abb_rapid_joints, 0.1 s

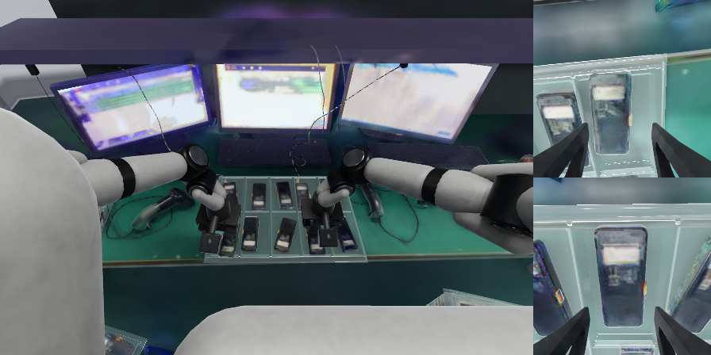R joints -41 22 -59 -68 -70 -48 -53, 480 -85 62, 1 0 -100, -1 100 0, 51. L joints -46 35 -65 -73 -71 -55 -42, 447 177 78, -6 2 -100, 9 100 2, 50. Torso joints 707. Base. Camera 63 61 693, 70 0 -72, 0 -100 0
T_ROB_R: MoveAbsJ [-40.9,22.1,-59.1,-67.8,-69.6,-47.8,-52.7], vmax, fine, tool0;
T_ROB_R: g_MoveTo 51.2;
T_ROB_L: MoveAbsJ [-46.0,35.0,-64.9,-72.7,-70.7,-54.9,-42.0], vmax, fine, tool0;
T_ROB_L: g_MoveTo 50.2;
Set_torso [706.6];
Set_base [0.0,0.0,0.0];

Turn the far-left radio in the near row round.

T_ROB_R: MoveAbsJ [-40.3,21.0,-58.7,-66.3,-71.1,-48.0,-51.8], vmax, fine, tool0;
T_ROB_R: g_MoveTo 51.4;
T_ROB_L: MoveAbsJ [-44.5,35.0,-64.9,-73.2,-74.3,-52.8,-40.4], vmax, fine, tool0;
T_ROB_L: g_MoveTo 51.1;
Set_base [-0.1,-0.1,0.0];
